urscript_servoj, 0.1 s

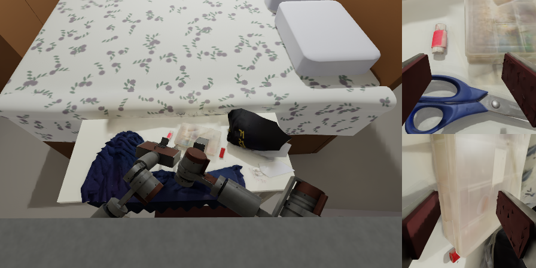R joints 123 -109 -147 -61 -25 83 -13, 449 -10 37, 67 -21 -71, 67 -22 71, 47. L joints -76 -96 138 -107 35 60 -29, 458 141 66, 67 -22 -71, -31 -95 0, 56. Torso joints 112. Base. Head 0 60. Camera 66 0 827, 51 0 -86, 0 -100 0
servoj([2.1551, -1.9078, -2.5597, -1.0577, -0.4445, 1.4560, -0.2273]) # right
rq_move(112) # right
servoj([-1.3252, -1.6696, 2.4001, -1.8645, 0.6088, 1.0547, -0.5044]) # left
rq_move(86) # left
set_torso([0.112])
set_base([0.000, 0.000, 0.0000])
set_head([-0.0005, 1.0492])

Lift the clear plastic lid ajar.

servoj([2.1595, -1.9077, -2.5597, -1.0440, -0.4426, 1.4455, -0.2275]) # right
rq_move(115) # right
set_head([0.0000, 1.0473])
